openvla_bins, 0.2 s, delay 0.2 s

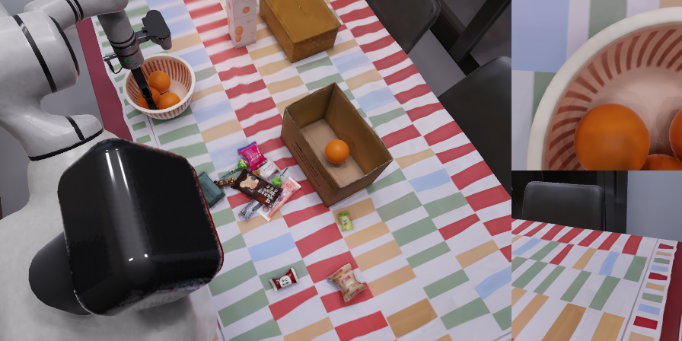R 307 454 545, 55 -34 77, 73 64 -24, 62. L -295 -200 942, 1 45 89, 44 80 -41, 59. Camera 829, 0 -39 -92

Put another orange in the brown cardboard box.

128 128 128 128 128 128 255 139 120 101 128 128 128 77
